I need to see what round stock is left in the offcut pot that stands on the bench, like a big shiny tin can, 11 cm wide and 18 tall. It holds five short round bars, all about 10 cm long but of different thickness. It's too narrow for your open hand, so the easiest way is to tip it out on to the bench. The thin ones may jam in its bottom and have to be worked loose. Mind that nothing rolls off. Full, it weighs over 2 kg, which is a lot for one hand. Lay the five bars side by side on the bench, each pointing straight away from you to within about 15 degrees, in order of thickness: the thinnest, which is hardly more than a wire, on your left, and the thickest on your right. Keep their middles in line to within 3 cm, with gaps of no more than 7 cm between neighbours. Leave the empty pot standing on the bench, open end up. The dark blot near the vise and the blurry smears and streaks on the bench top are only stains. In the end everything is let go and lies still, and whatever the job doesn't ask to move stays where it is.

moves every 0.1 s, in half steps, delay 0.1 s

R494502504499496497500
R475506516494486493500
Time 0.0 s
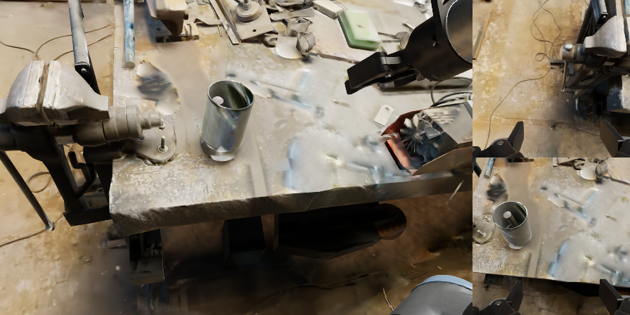C554 R566585346486589544596500530088 L391586292489589545595496530087

R446516533486472486500
R411528553479454477500
R377546573470436471500
R348568587464420467500
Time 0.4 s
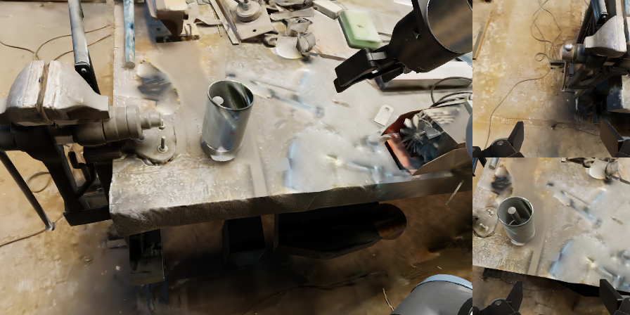C554 R559587351487592537591496542088 L391586292489589545595496530087

R326590595457408466500
R313612599454402469500
R310630596453402473500
R318640588453406477500
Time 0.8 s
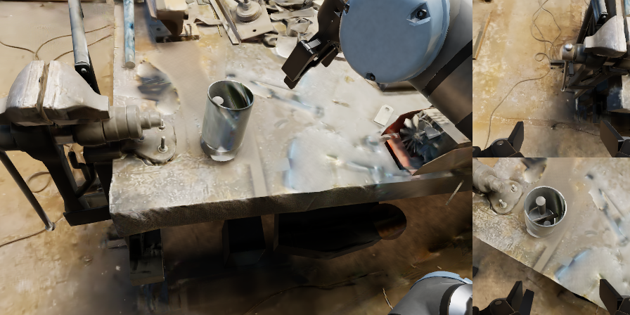C554 R538598362491598516568495573088 L391586292489589545595496530087

R335640576457414483500
R361628560461428489500
R396602541471446493500
R432568525480464496500
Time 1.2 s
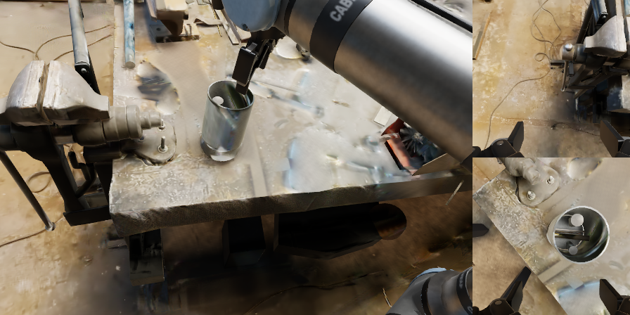C554 R521612370495600498542504591088 L391586292489589545595496530087

R460540515490480498500
R480522507494490500500
R490510503
R495504502
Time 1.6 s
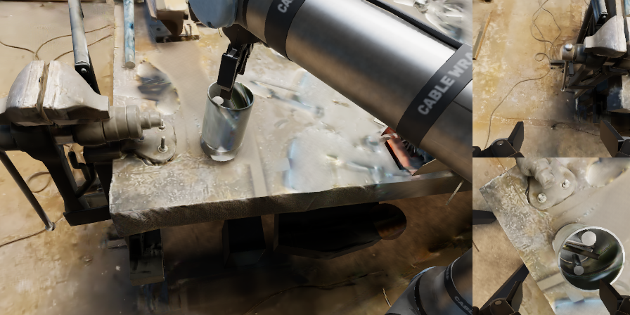C554 R515618373497600491531509594088 L391586292489589545595496530087

hold
hold
hold
hold
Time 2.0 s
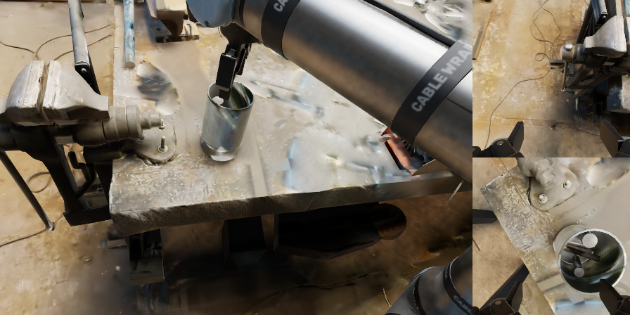C554 R514619373497599490531510595088 L391586292489589545595496530087

hold
hold
R498506499500504500460
R496510500500508500460
R491514501500512500460
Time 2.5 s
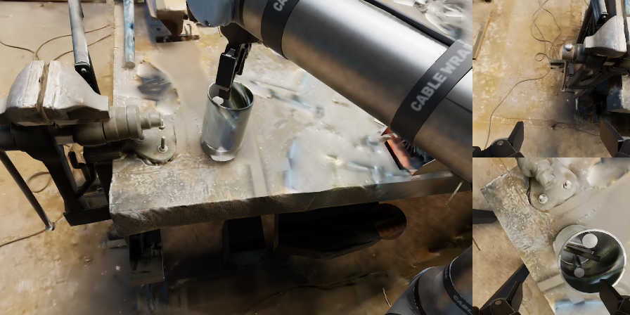C554 R514619373497599490531510594088 L391586292489589545595496530087

R490518503500514500490
R489518502500514500460
R489518502500512500466
R489516502500510500480
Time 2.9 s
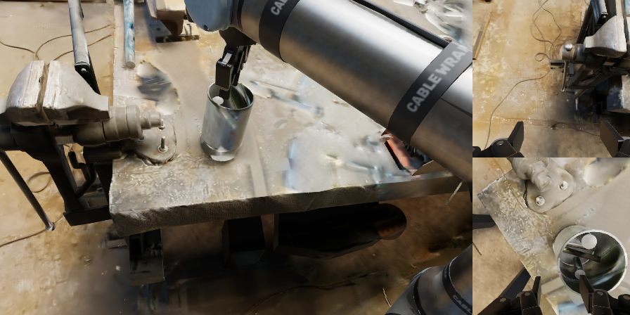C554 R513621373496599490537510592048 L391586292489589545595496530087

R491514501500510500481
R491514501500510500488
R491512501500508500500
R493512502500508500500
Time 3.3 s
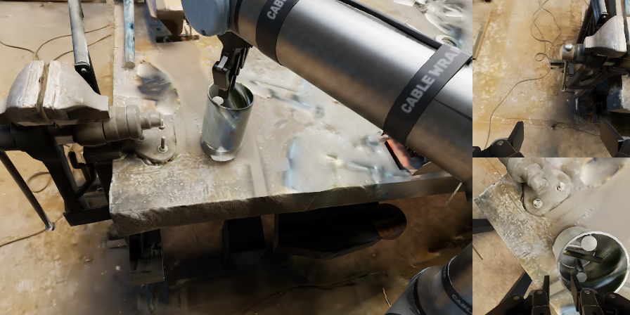C554 R512622374496599491540510591028 L391586292489589545595496530087

R493512502500508500500
R493510502500506500500
R494510500500506500500
R494510500
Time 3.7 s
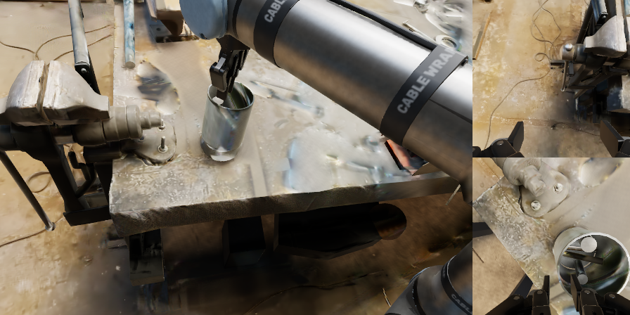C554 R512623374496599491543510590028 L391586292489589545595496530087

R494510500500506500500
R494510500
R494510500500506500500
R494508500500506500500
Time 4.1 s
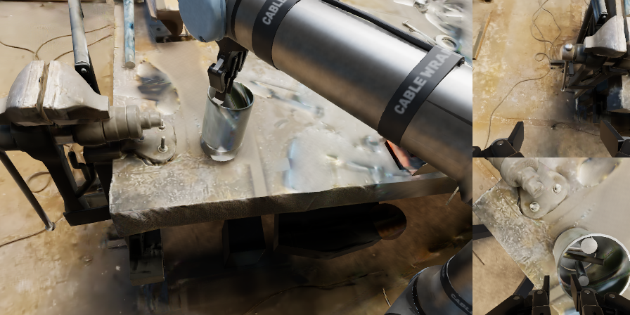C554 R511624374495599491546510588028 L391586292489589545595496530087

R494508500500506500500
R494508500500506500500
R494508500
R496506500
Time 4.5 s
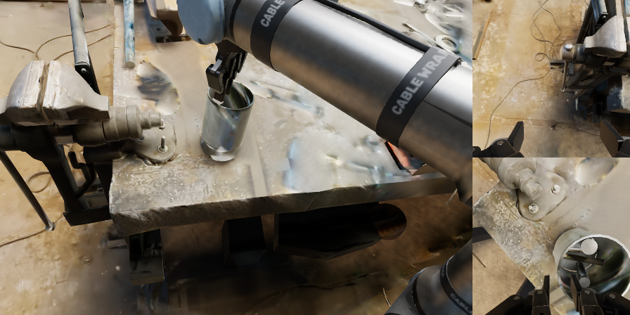C554 R511625374495599491548510587028 L391586292489589545595496530087

R496506499
R498504499
R498504499
hold
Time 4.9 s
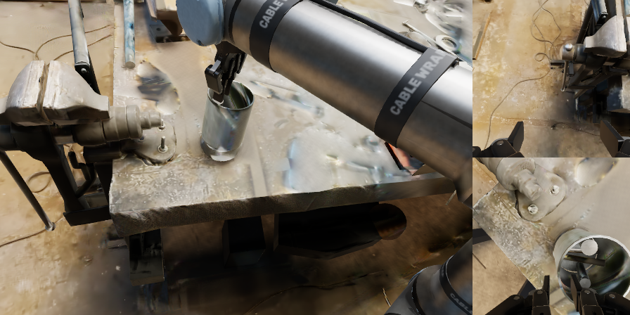C554 R510626374495599491549510587028 L391586292489589545595496530087

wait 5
R496526499
R493588497
R491646490
R492660486
R496628488
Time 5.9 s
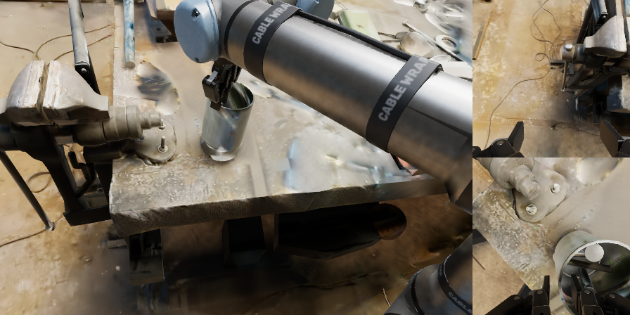C554 R509634374495599491549510587028 L391586292489589545595496530087

R498586489
R500546494
R500524496
R501510498
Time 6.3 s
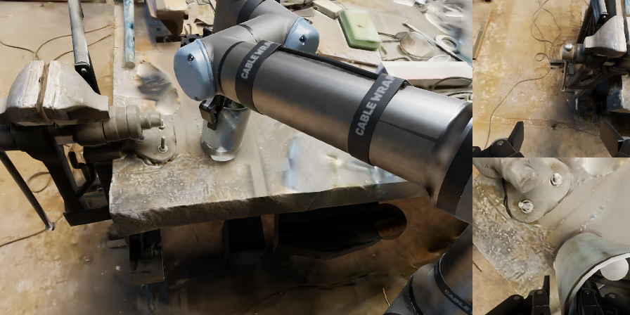C554 R509647372495599491549510587028 L391586292489589545595496530087

R500504500
hold
hold
hold
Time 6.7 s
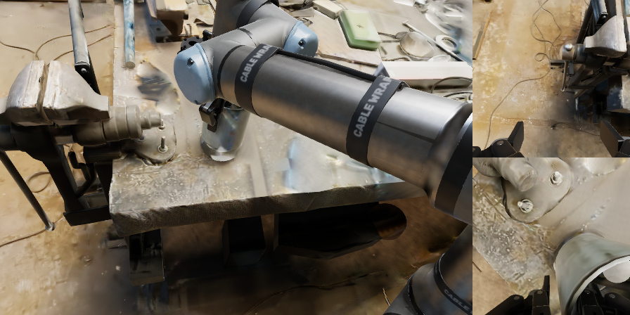C554 R509648372495599491549510587028 L391586292489589545595496530087

hold
R500498500500500500472
R500498500500500500472
R500498500500500500472
hold
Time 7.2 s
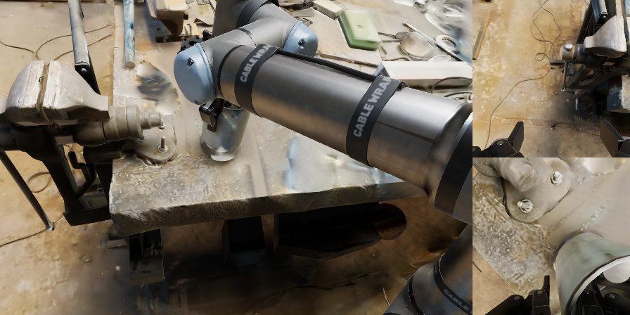C554 R509648372495599491549510587017 L391586292489589545595496530087

R500500500500500500483
R500500500501500498495
R500500500502500501495
R500500500502500501495
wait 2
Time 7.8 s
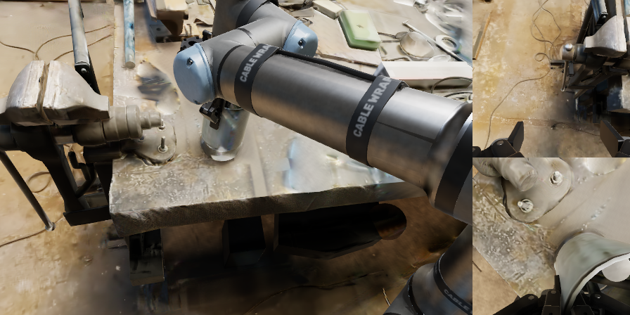C554 R509648372495599491549510587005 L391586292489589545595496530087

hold
hold
R500498500
R500496500
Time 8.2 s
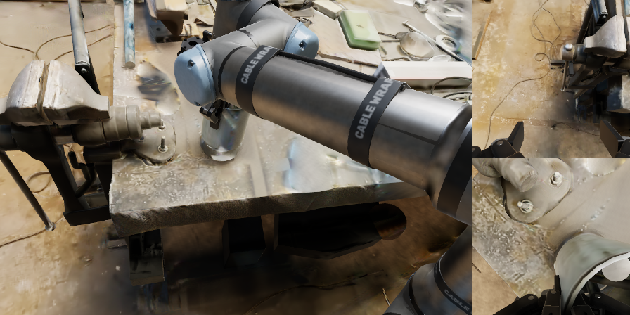C554 R509648372495600492549510587005 L391586292489589545595496530087

R500494500
R500492500
R500488500
R499484502
R499480502
R499474504
R499472504
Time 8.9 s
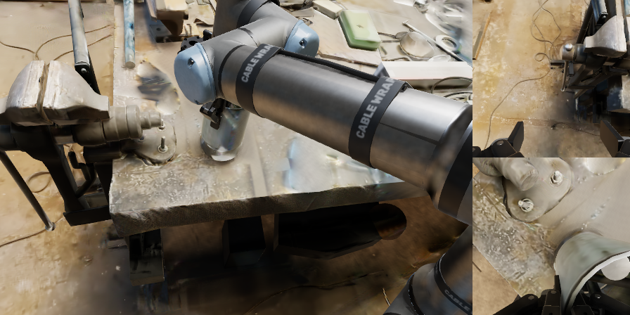C554 R509647372495600491549510587005 L391586292489589545595496530087

R499472504
R499476502
R499478502
R499484502
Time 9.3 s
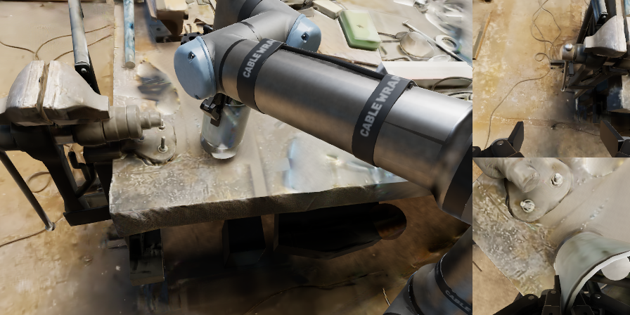C554 R509644372495600491549510587005 L391586292489589545595496530087

R499486502
R499490504
R499490504
R499492504
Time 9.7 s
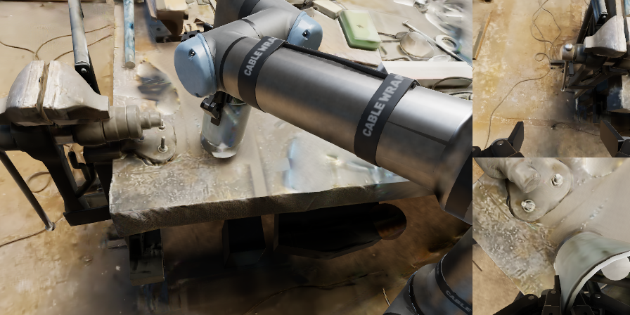C554 R509643372495600491549510587005 L391586292489589545595496530087

R499492504
R499494502
R499494502
hold
hold
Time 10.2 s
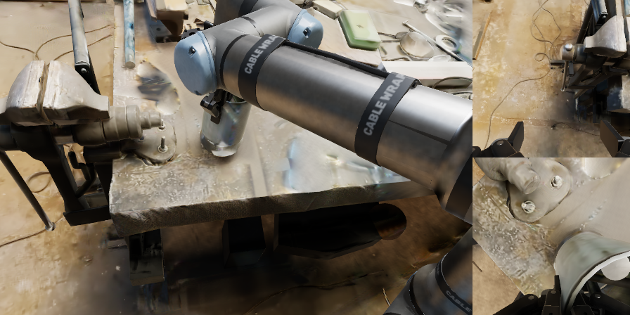C554 R509643372495600492549510587005 L391586292489589545595496530087

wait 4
R503498499
R504494500498498499495
R513492501496494500495
R519490501493490502495
R526488504490486503495
